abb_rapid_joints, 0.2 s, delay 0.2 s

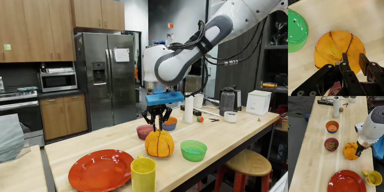R joints 26 -1 -1 -131 -5 130 52, 462 204 150, 0 -6 -100, 39 92 -6, 26. Camera -49 645 463, 78 -57 -24, -59 -81 -2
MoveAbsJ [25.8,-1.4,-0.7,-131.3,-5.1,129.5,51.6], vmax, fine, tool0;
g_MoveTo 25.8;

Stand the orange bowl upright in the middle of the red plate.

MoveAbsJ [22.6,6.0,-3.6,-121.9,-6.2,125.2,44.5], vmax, fine, tool0;
g_MoveTo 26.2;
